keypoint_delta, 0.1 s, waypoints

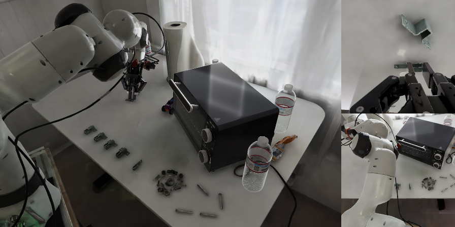R -242 628 938, -19 86 -47, 92 0 -38, 21. Camera 647, -5 62 78, 100 9 0

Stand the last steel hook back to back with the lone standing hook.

R500495500518499493479499508
